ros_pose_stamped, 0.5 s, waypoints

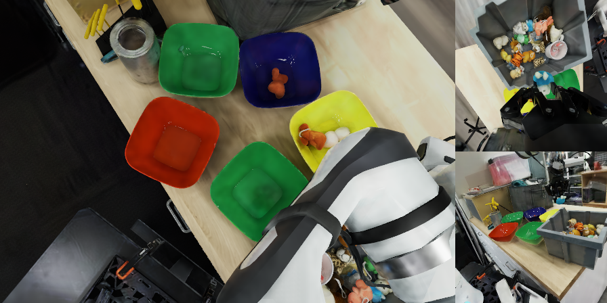R 544 -235 248, -6 0 -100, -81 58 5, 38. Camera 394 -31 863, 15 11 -98, 58 -82 0
pose: {position: {x: 0.5445, y: -0.2351, z: 0.2482}, orientation: {x: 0.457, y: -0.889, z: -0.011, w: 0.027}}
gripper: {position: 0.0379}

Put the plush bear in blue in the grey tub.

pose: {position: {x: 0.5265, y: -0.3033, z: 0.2185}, orientation: {x: 0.456, y: -0.890, z: -0.002, w: 0.001}}
gripper: {position: 0.0002}
